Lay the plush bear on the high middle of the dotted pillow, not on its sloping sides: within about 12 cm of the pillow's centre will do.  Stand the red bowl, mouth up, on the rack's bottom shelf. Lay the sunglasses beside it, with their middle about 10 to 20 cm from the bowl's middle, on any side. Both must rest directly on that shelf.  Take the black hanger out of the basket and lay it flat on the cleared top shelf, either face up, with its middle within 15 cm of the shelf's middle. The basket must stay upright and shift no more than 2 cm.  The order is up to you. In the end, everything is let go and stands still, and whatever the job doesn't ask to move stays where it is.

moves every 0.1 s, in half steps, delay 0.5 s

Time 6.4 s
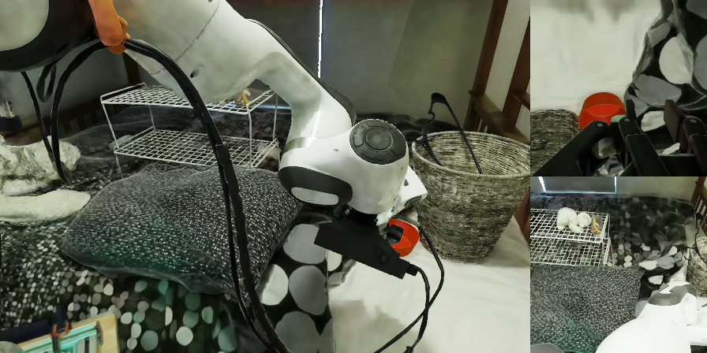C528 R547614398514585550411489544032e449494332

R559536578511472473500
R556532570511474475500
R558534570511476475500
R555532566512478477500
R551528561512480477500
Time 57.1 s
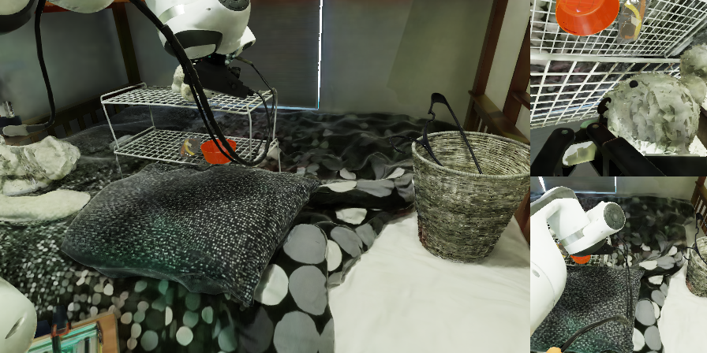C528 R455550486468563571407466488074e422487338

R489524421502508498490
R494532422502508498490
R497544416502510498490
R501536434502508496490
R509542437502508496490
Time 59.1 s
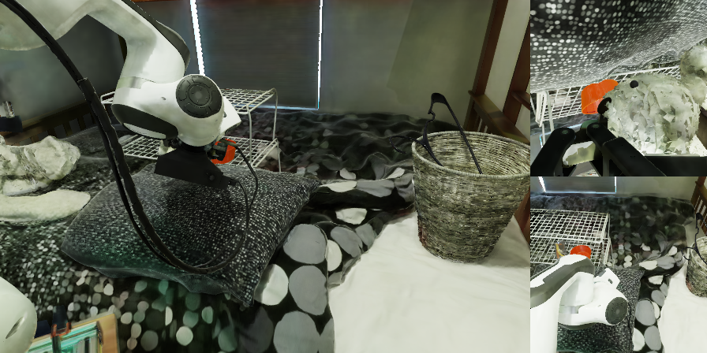C528 R451584444475561575406466496074e414481315

R518526498
R518520498
R518518500
R518516502
R516516502
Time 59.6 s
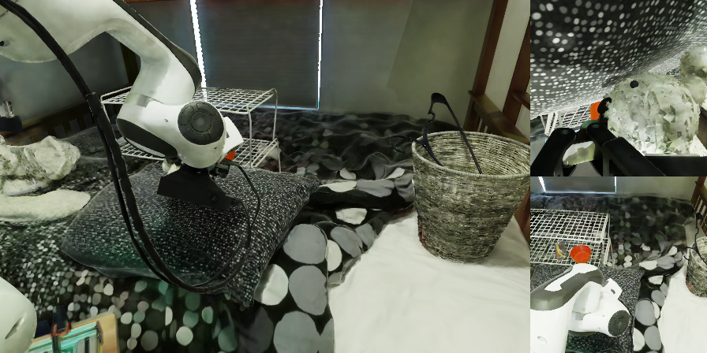C528 R452592441476562575406466497074e416481318

R516518502
R516514502
R517508504
R517502504
R517498504502502500515
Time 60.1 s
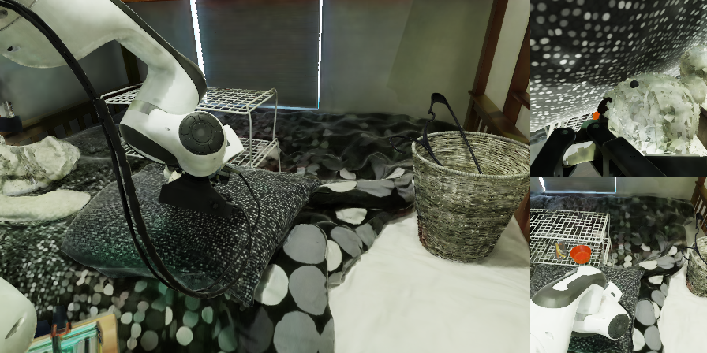C528 R452596440476562574406467498074e417482321

R517496506502502500515
R517496506502502500515
R517496506502502500509
R511498505
R504502504
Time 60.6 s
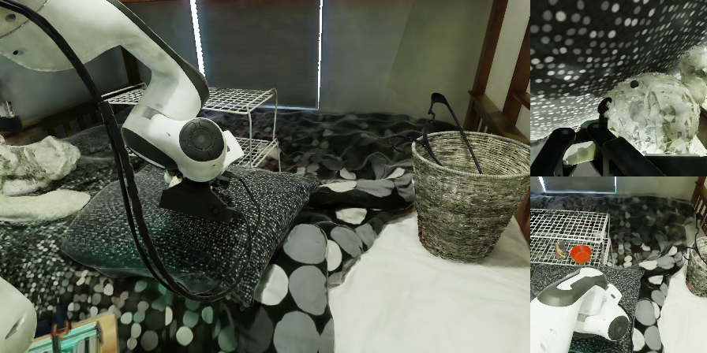C528 R452599440476563574406467498074e418482322

R500504502
hold
hold
hold
hold
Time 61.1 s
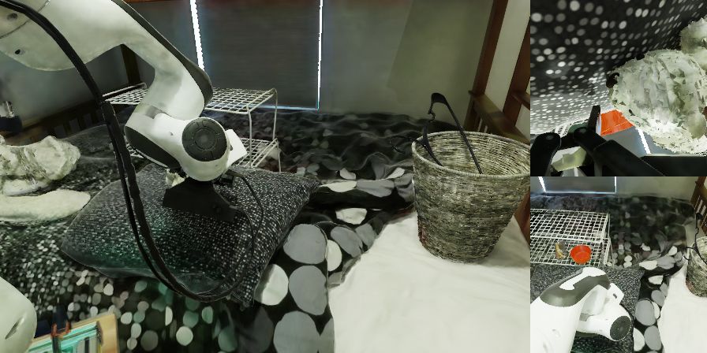C528 R455598440477562575406467499089e418482322

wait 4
R506472477
R513442454
R526408427
R534380404498504500500
R547386412498508498460
R553404430495512494460
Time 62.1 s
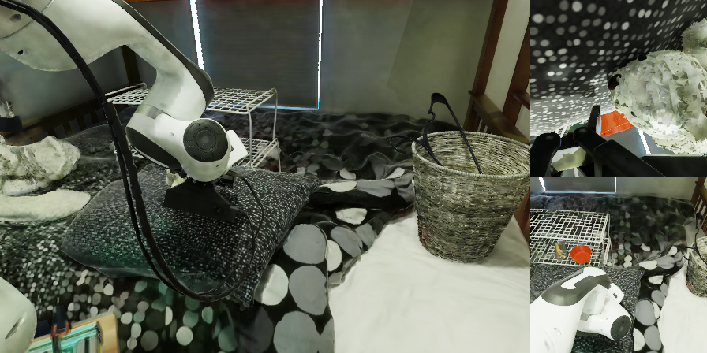C528 R455598441477562575406467498089e417482320

R557430450493514493460
R567456471489516491460
R579472483487518487468
R590476498486520485477
R575482504489516487486
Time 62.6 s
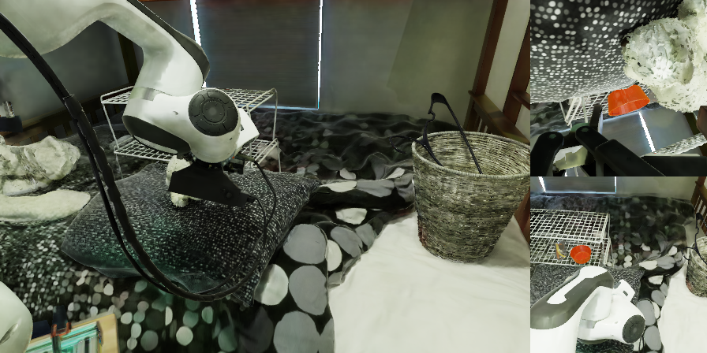C528 R465581432482562576405470502076e414481309

R579484509487518487495
R586486513487520487500
R596482514484522486500
R580484513487518487500
R584486515489518489500
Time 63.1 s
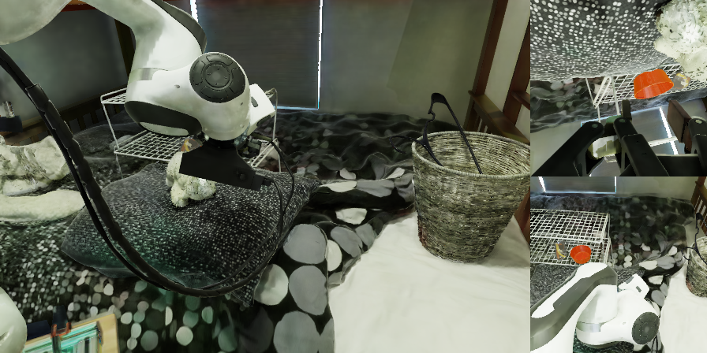C528 R478574429492566575403476511035e411481305

R588486517491522489500
R599484519489524489500
R582486517491520491500
R585486521493522493500
R591488522493524495500
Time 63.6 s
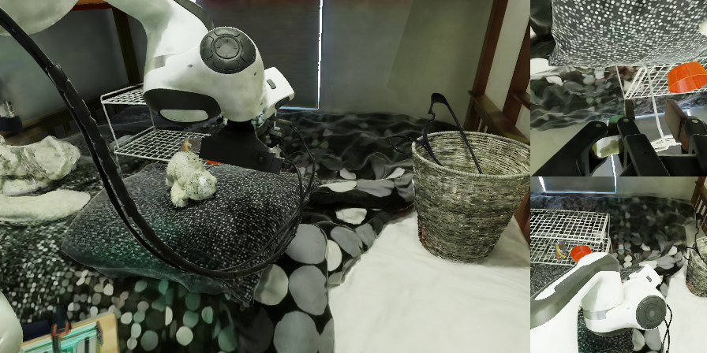C528 R492570430504570571404484521034e414481310

R599486523494528497500
R583488523496524496500
R585490527498526500500
R590492529500528502500
R600492531500532504500
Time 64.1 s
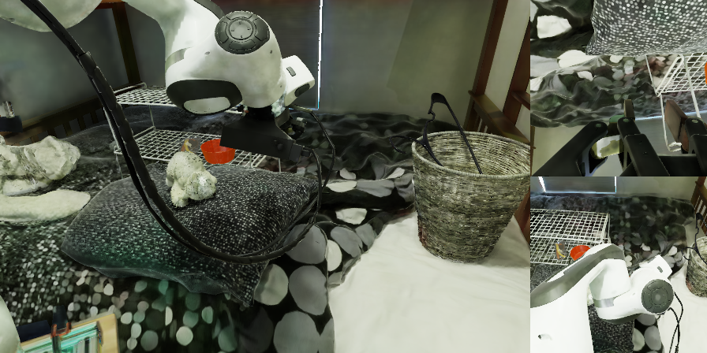C528 R507568432515572568406489533034e418481317

R583494527500526502500
R586496531503530506500
R590498532505534510500
R588498531507534509500
R596500534509536511500
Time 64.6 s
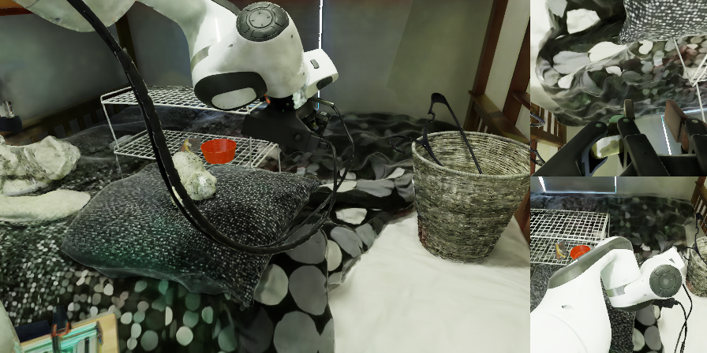C528 R522566435524573564413487547034e424483324

R600502535510538515500
R588500533509534513500
R592500534509534513500
R595502538512536515500
R582500533509532513500
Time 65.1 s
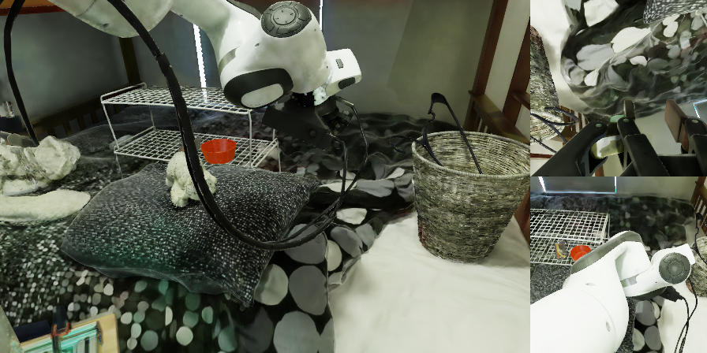C528 R536567440530572562424479561034e431487332

R588500537509534513500
R591502538510536515500
R578500536509530513500
R575500538508530515500
R569500539507528513500
